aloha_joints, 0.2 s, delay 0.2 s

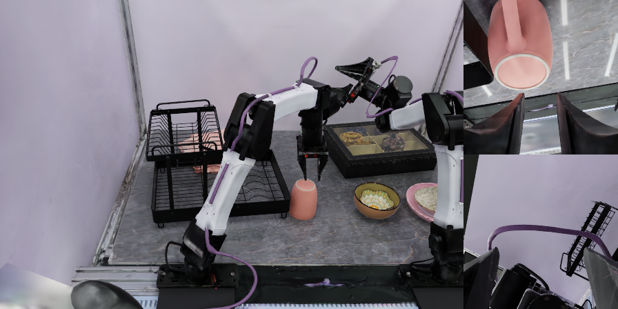R joints 8 115 76 76 -53 106, 446 -84 354, 36 85 38, 37 24 -90, 84. L joints -46 124 118 -81 5 -38, 255 -10 140, -2 -11 -99, -14 -98 11, 30. Camera -625 226 790, 83 -1 -55, 0 -100 0
[-0.802, 2.156, 2.063, -1.413, 0.079, -0.670, 0.35, 0.135, 2.011, 1.331, 1.324, -0.916, 1.850, 1.00]

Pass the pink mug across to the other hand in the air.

[-0.625, 1.960, 1.826, -1.122, 0.435, -0.558, 0.36, 0.137, 2.001, 1.318, 1.321, -0.917, 1.834, 1.00]
